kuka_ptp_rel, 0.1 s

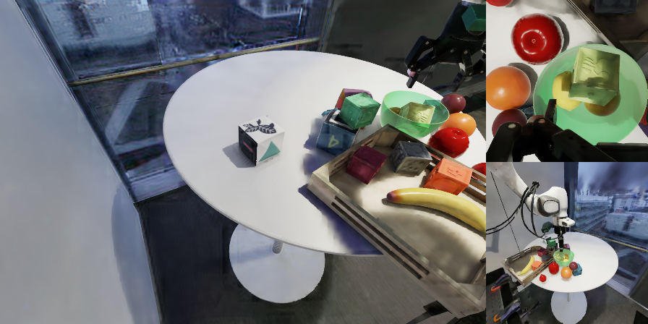R joints -12 12 6 -127 -2 138 32, 542 -59 140, -2 1 -100, 59 81 0, 88. Camera 281 542 406, 62 -30 -72, -43 -90 2

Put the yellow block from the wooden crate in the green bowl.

PTP_REL {A1 0.05, A2 -0.55, A3 -0.03, A4 0.19, A5 0.10, A6 -0.73, A7 -0.05}
